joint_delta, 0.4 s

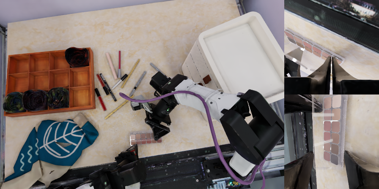R joints 33 116 67 -50 -54 -43, 174 -44 37, -53 63 -57, 72 -3 -70, 53. L joints -77 81 28 -10 -7 95, 122 40 23, 21 -42 -88, -12 89 -45, 0. Camera 157 6 764, 23 -4 -97, -16 -99 0

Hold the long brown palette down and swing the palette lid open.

R492499506517503499488 L529497506498488501500
